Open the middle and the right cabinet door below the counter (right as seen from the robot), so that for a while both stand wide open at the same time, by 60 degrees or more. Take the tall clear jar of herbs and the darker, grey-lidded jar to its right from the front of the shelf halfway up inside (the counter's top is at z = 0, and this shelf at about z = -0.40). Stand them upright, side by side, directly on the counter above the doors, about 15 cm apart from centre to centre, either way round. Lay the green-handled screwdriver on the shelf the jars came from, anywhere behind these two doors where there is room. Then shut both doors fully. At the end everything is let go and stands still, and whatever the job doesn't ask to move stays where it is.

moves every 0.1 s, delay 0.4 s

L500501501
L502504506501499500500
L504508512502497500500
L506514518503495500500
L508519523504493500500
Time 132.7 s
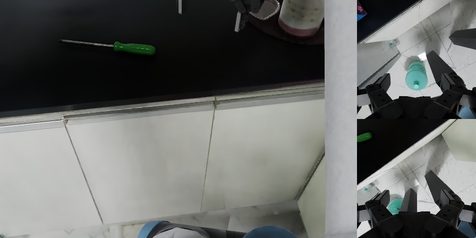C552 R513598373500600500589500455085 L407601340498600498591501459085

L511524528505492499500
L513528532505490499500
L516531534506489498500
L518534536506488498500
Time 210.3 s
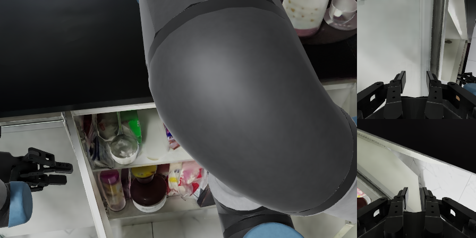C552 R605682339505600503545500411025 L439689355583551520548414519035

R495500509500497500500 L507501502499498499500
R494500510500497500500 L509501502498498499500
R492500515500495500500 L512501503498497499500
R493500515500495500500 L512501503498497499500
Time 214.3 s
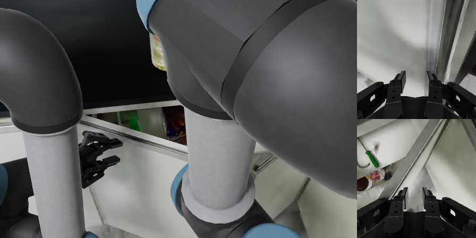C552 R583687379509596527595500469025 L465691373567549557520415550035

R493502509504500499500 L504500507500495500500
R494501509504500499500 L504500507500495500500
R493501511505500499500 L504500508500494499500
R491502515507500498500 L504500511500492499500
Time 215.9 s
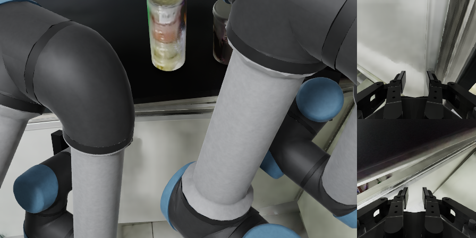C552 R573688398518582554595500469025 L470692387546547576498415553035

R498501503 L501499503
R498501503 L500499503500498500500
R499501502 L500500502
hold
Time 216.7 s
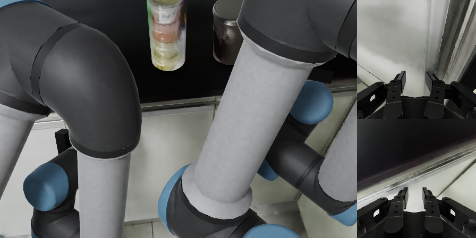C552 R571688402519579558595500469025 L470692389541547578495416553035

R509479476501500500540 L488478476501499500540
R511475470501500500540 L485472470501500499540
R507481478501500500540 L490479478500500499540
R503491491500500500540 L497490491500500500537
R500500500500500500533 L501499500500500500525
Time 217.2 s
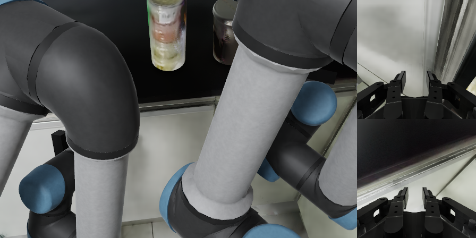C552 R572686399519579558595500469026 L469689386541547578495416553035

R500499500500500500521 L500499500500500500513
R500500500500500500509
hold
hold
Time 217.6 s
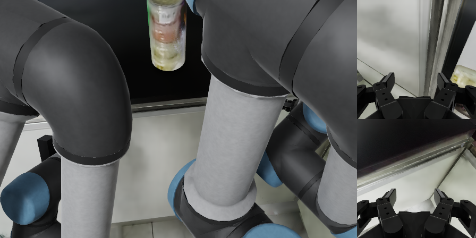C552 R575680392519579558595500469070 L466683380540547579494416553077

hold
hold
hold
hold
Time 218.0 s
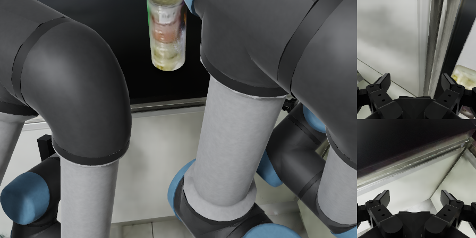C552 R575680392519579558595500469085 L466683380540547579494416553085

hold
hold
hold
hold
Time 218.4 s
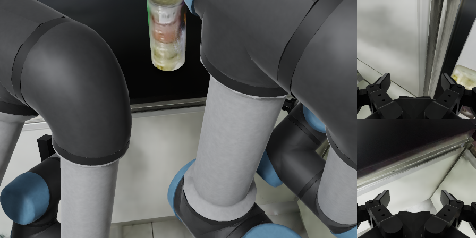C552 R575680392519579558595500469085 L466683380540547579494416553085

hold
hold
hold
hold
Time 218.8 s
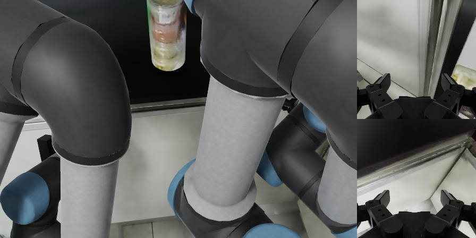C552 R575680392519579558595500469085 L466683380541547579494416553085

done
